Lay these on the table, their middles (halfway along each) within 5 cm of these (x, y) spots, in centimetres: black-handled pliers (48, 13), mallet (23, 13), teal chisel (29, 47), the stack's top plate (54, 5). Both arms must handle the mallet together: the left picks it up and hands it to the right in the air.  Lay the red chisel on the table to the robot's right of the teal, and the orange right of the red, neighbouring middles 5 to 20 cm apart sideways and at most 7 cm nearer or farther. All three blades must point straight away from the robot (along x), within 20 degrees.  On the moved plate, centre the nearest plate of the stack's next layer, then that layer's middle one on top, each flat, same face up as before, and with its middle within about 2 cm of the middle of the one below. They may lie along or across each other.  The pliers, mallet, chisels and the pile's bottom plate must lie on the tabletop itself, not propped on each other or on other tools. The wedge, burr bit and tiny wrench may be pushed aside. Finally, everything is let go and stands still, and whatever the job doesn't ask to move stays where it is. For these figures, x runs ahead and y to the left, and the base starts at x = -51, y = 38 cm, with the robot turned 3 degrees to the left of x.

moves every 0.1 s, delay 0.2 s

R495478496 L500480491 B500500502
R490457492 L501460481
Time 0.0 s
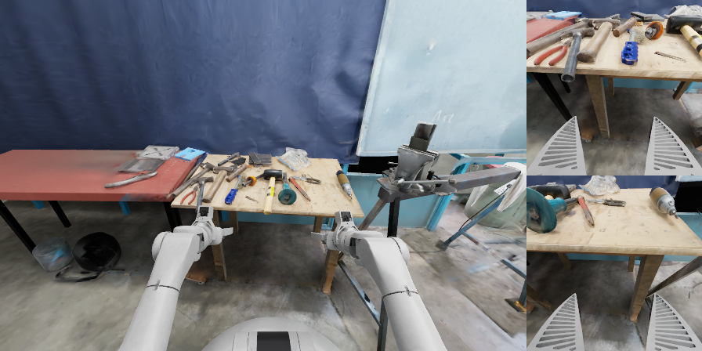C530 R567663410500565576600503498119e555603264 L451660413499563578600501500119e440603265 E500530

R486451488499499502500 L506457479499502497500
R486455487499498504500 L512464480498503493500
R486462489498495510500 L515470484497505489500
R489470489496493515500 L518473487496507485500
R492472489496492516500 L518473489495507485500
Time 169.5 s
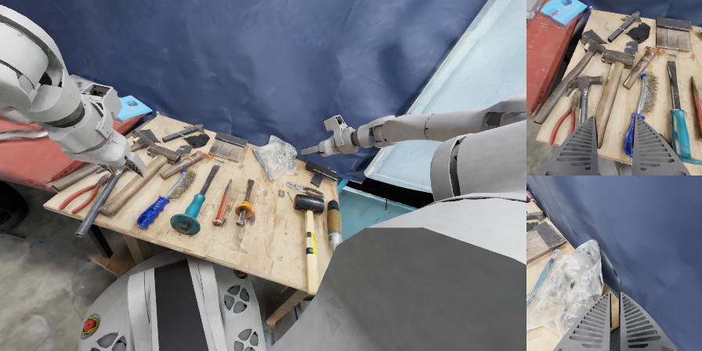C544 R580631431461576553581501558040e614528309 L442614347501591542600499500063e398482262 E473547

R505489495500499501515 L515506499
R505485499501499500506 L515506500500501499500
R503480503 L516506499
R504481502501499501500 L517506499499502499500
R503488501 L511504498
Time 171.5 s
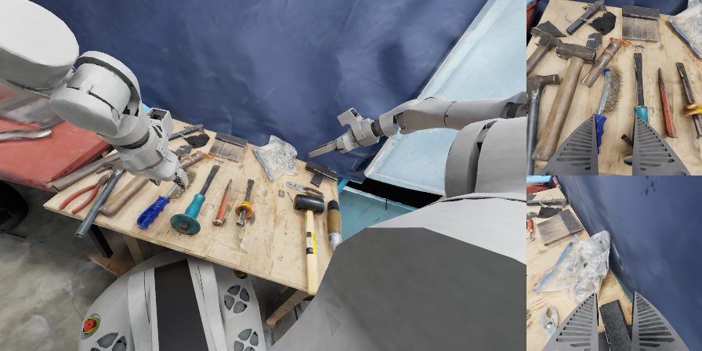C544 R587623424457581539568501573059e614526310 L468622348509592539599494490063e408487277 E473547

R502499494498496499500 L514506500
R504500495498496499500 L514505501500502499500e512500508
R501497499499496499500 L510503501e511498506
R499497499499497499500 L507503502
R499496499500496500500 L507504502
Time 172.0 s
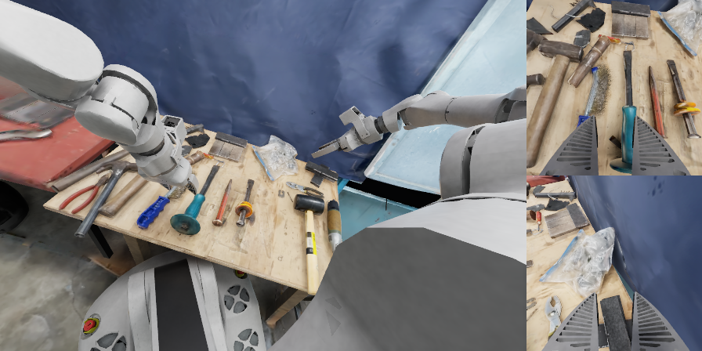C544 R589622422457584534563500578059e613525312 L475625348511591539599493488063e412489281 E473547

R499495499500496500500 L508506500499500500500
R500496499500497499500 L508505500
R499496499500497499500 L507505500499501500500
R499496499500497500500 L506505500
R500497499499497500500 L507504500
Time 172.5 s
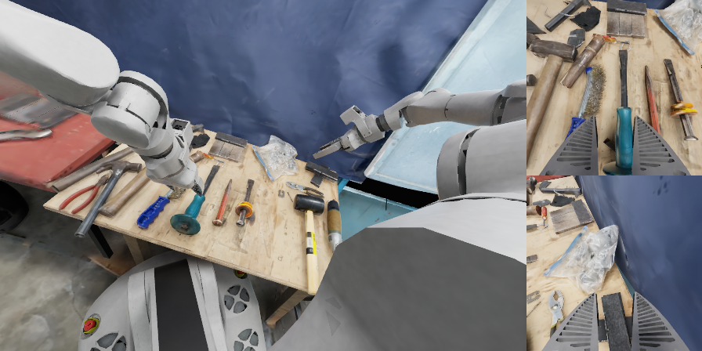C544 R589621421457584532559500581059e612524313 L478627349511592538599493488063e415490283 E473547

R499497499 L507504499
R499497500500498499500 L505504500500501499500
R499497499500497499500 L504503500
R499497499 L504503500
R500499499 L504504500
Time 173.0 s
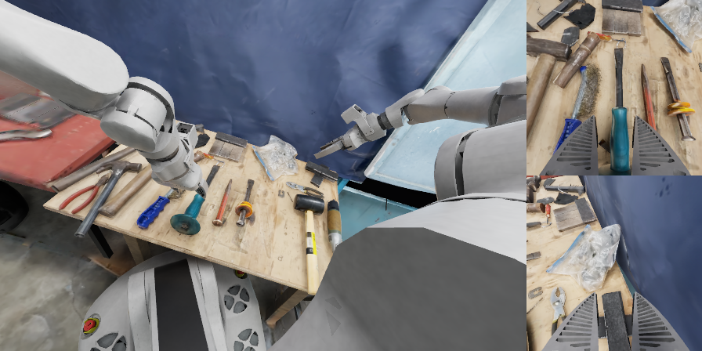C544 R590621421456585529556500583059e611524315 L481628349513592538599492486063e416491284 E473547

R499498498499498500500 L505504501
R499498498499497500500 L505503501
R499497500 L504503501
R499498499500498500500 L504503501
R498497500500497500500 L504503501
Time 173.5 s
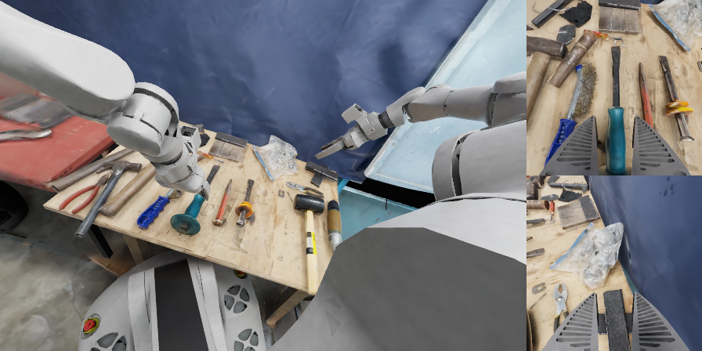C544 R591621420457586527554501584059e611524316 L482630349513592538599492486063e417492285 E473547

R498497500 L504502501500501500500
R498497500 L503501501
R497497500 L502501501
R497498501
R498499500
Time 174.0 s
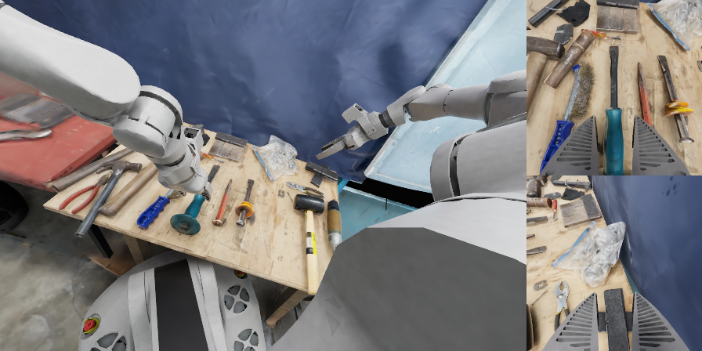C544 R591620420456586526552501585059e610524316 L483631349513592538599492486063e418493286 E473547

R499498500
R498498501
R499498501
hold
hold
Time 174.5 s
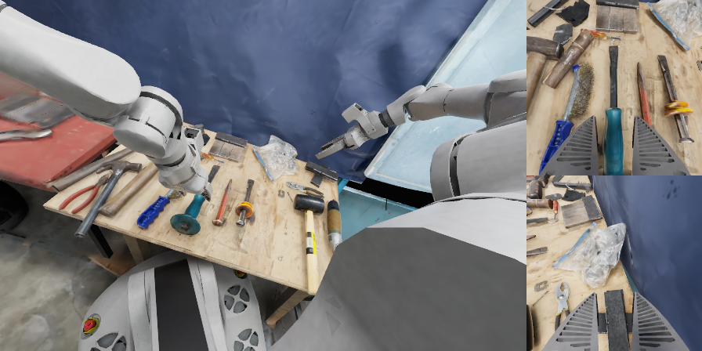C544 R590620420456586526552501585059e610524316 L484631349513592537599492485063e418494286 E473547

L500507499
L500515498500500499500
L499519498
L499518499
L500517500
L500517500
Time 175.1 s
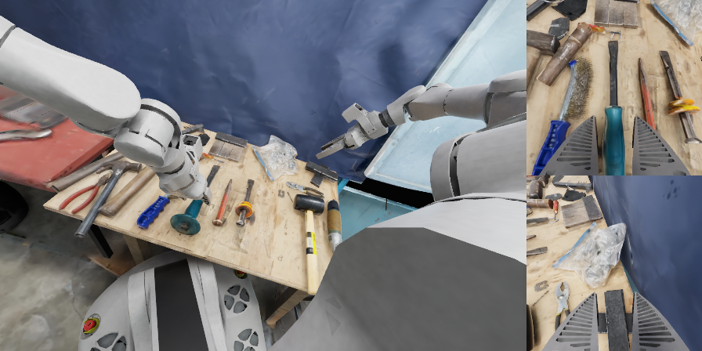C544 R590620420456586526552501585059e610524316 L484637349514592537598491485063e418497288 E473547

L500511500
L500504499
L499501500500500500460
L499500500500500500460
L499500500500500500460
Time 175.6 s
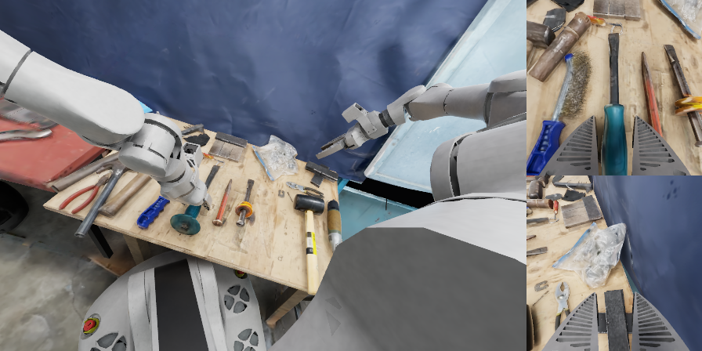C544 R590620420456586526552501585059e610524316 L484641349514592537598491485041e419500289 E473547

L499500500500500500462
L499500500500500500462
L499500500500500500462
L499495500
L499490500
L497492491
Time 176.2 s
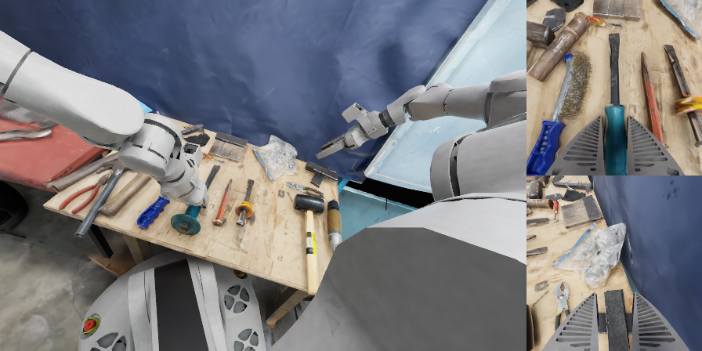C544 R590620420456586526552501585059e610524316 L484641349514592537598491485039e418500289 E473547

L496495483
L496501489
L499504499e496507500
L500503503501500500518
L500500502500499500518
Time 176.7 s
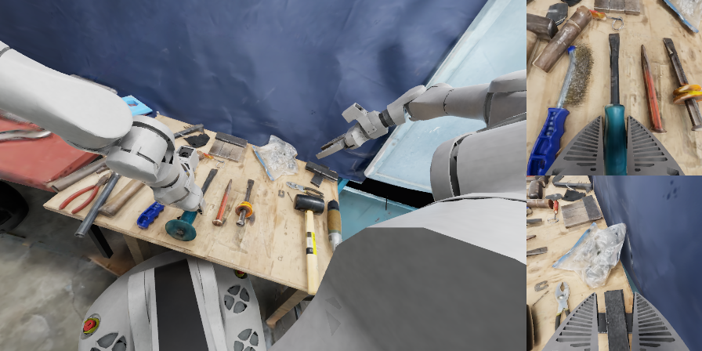C544 R590620420456586526552501585059e610524316 L482641343514592537598491484039e416499287 E473547

L500498503500499500517
hold
hold
hold
hold
